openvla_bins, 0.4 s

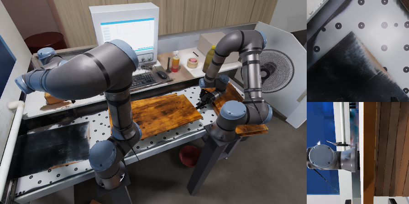R 335 32 1217, -79 42 -44, 0 72 69, 41. L -505 -10 970, 0 72 70, 92 27 -28, 53. Camera 978, 0 -72 -70

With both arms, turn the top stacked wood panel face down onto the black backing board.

110 137 118 129 129 127 0 128 128 128 128 128 128 154
